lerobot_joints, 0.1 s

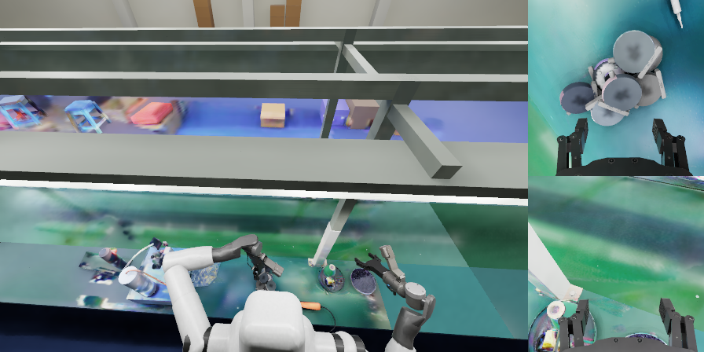R joints -21 42 55 -116 13 57 70, 363 -445 216, 77 30 -57, 35 -94 -2, 72. L joints -87 39 92 -112 -14 45 -76, 312 56 102, -8 -14 -99, -89 47 1, 68. Camera -44 9 1203, 69 4 -72, 5 -100 -1
{"right_j1.pos": -20.8, "right_j2.pos": 41.8, "right_j3.pos": 55.3, "right_j4.pos": -116.3, "right_j5.pos": 12.7, "right_j6.pos": 57.2, "right_j7.pos": 70.1, "right_grip.pos": 100, "left_j1.pos": -86.8, "left_j2.pos": 38.7, "left_j3.pos": 92.0, "left_j4.pos": -112.1, "left_j5.pos": -13.9, "left_j6.pos": 45.5, "left_j7.pos": -76.5, "left_grip.pos": 94}

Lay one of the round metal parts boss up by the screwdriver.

{"right_j1.pos": -20.8, "right_j2.pos": 41.8, "right_j3.pos": 55.3, "right_j4.pos": -116.3, "right_j5.pos": 12.7, "right_j6.pos": 57.2, "right_j7.pos": 70.1, "right_grip.pos": 100, "left_j1.pos": -92.2, "left_j2.pos": 36.5, "left_j3.pos": 98.3, "left_j4.pos": -111.8, "left_j5.pos": -19.1, "left_j6.pos": 44.7, "left_j7.pos": -72.1, "left_grip.pos": 92}
